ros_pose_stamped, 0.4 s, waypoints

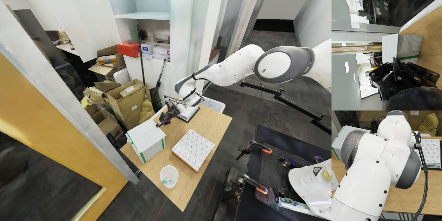R 723 74 157, 30 89 -34, -11 -33 -94, 7. Camera 389 406 753, 44 -56 -70, -81 -58 -5
pose: {position: {x: 0.7227, y: 0.0740, z: 0.1571}, orientation: {x: -0.809, y: 0.131, z: -0.092, w: 0.566}}
gripper: {position: 0.0070}

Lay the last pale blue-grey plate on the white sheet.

pose: {position: {x: 0.7188, y: 0.0707, z: 0.1878}, orientation: {x: -0.809, y: 0.130, z: -0.092, w: 0.566}}
gripper: {position: 0.0003}
